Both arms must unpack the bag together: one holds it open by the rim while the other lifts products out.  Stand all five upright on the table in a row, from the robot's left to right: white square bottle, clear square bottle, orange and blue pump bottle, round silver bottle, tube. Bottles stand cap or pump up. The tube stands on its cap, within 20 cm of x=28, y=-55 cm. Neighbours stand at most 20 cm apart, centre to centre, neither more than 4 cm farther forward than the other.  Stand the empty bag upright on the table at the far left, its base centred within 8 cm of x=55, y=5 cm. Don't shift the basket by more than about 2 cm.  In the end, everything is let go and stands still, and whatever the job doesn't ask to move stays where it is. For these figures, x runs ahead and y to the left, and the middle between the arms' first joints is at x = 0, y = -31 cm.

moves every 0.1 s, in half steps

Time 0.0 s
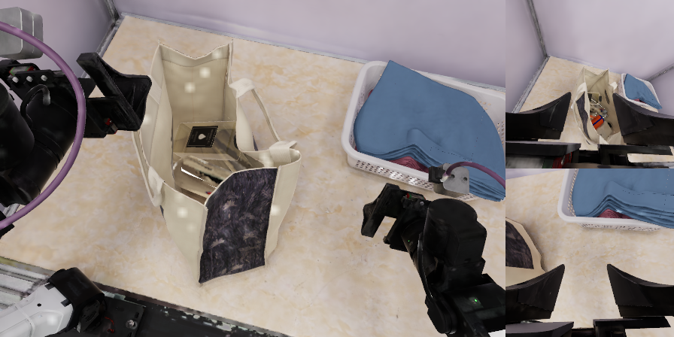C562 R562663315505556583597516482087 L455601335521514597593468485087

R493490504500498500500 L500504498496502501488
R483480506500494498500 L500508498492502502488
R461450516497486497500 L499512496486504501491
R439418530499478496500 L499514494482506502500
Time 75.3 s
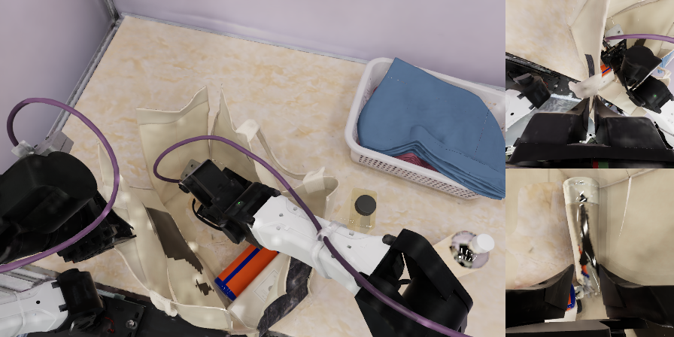C562 R495690325495584553551456574050 L456635295525585546583457535007

R476542463488494501500
R476538463486494501500
R478538460486492501500
R478536460486492501500
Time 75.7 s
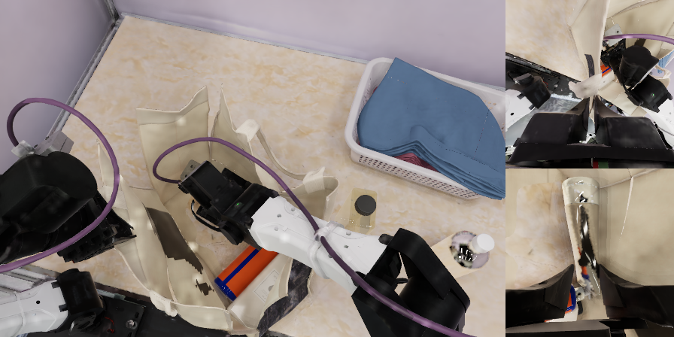C562 R494690325495584554551456574050 L456635295525585546583457535007

R478536460486492501500
R481534464486492501500
R483532467488494501500
R492524475490494501500
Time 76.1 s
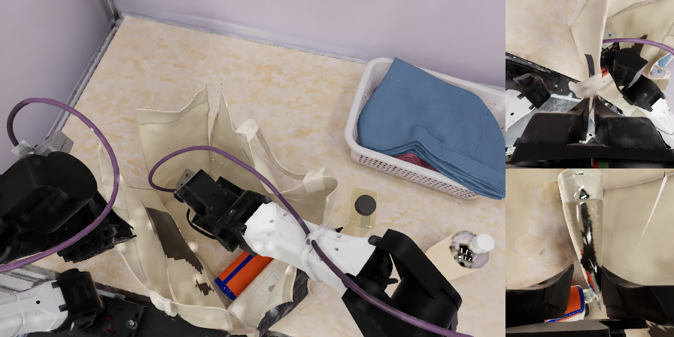C562 R492694321494586551550459576050 L456635295525585546583457535006

R498506490
R498506490
R498506490496496499460
R498506490496498499460
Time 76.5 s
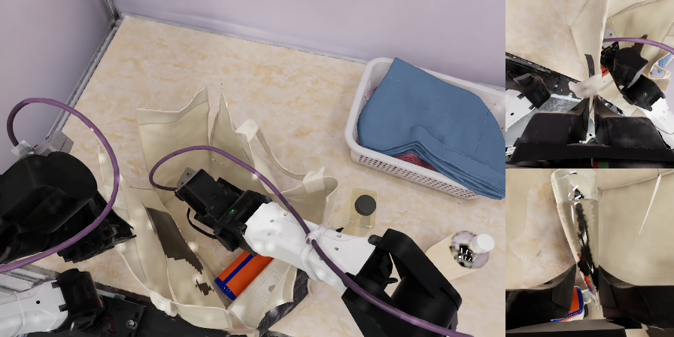C562 R492693322495585552551457575038 L456635295525585546583457535006

R496508484492496500460
R493510481490494501465
R493510481490494501466
R493510481490494501466
R495510481490494501490
R495510481490494501490
R493510481492494500490
R493510481492494500490
R491500480490496501490
R486492477490500501490
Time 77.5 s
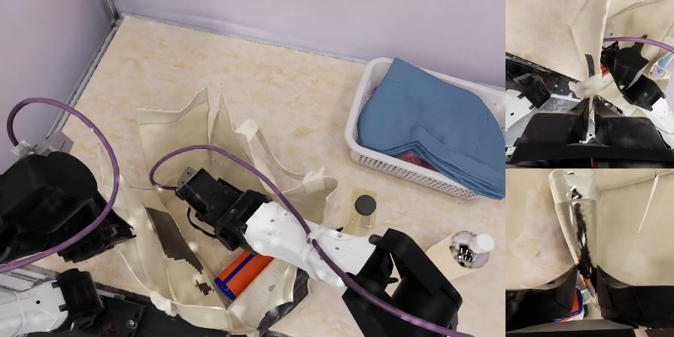C562 R492693322494585552551457575035 L456635295525585546583457535006

R477474475490504501490
R470456472492508500490
R464440472494512501490
R460422473497516505490
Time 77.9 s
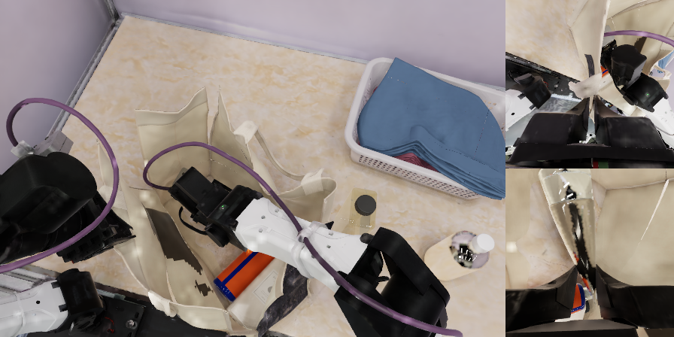C562 R488692318497589546551462577032 L455635295525585546584457534006

R458388471494514516490
R466360482494508524468
R479302483493506547468
R482250471492500566468
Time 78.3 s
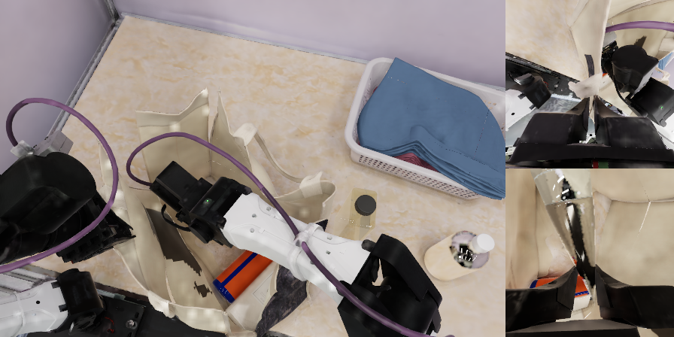C562 R485684316493591541554469579032 L455635295525585546583457534006

R497194464504498588490
R508154459516496603490
R535148477535504596490
R564168500543514582490
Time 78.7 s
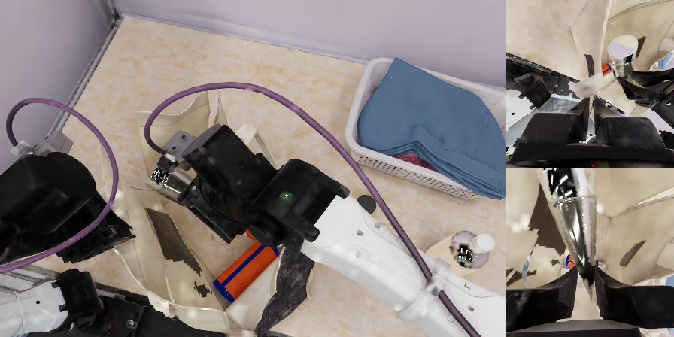C562 R485643305455581538559495581031 L455635295525585546583457534006

R594204520541526564490
R610224526538534554490
R660284519517558549490
R714334506495580547490
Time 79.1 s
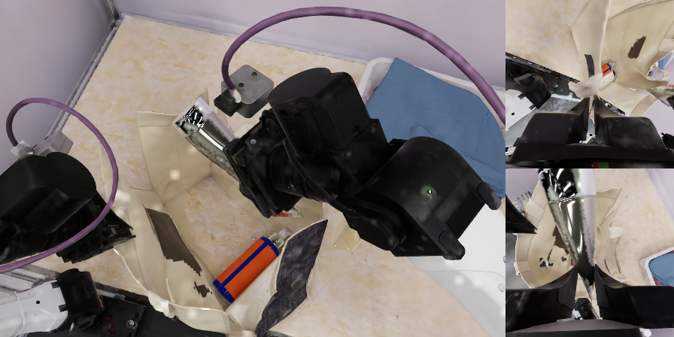C562 R500615308447569549572506569031 L455635295525585546583457534006

R754386492477604547490
R762416483469618547490
R737434475472624551490
R713452471474624552490
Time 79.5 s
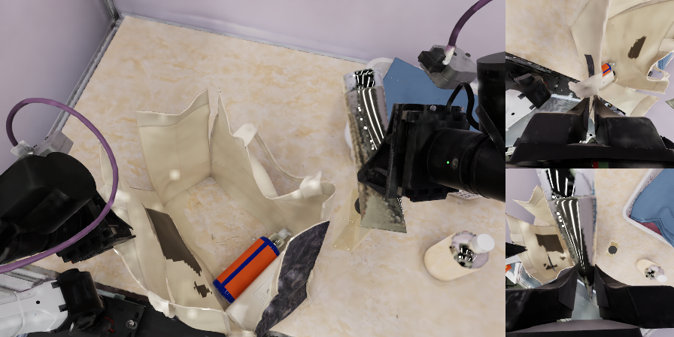C562 R540609308467574559594533511031 L455635295525585546583457534006

R690468475481624554490
R674478477485622553490
R652492480490618560490
R636498484499616562490
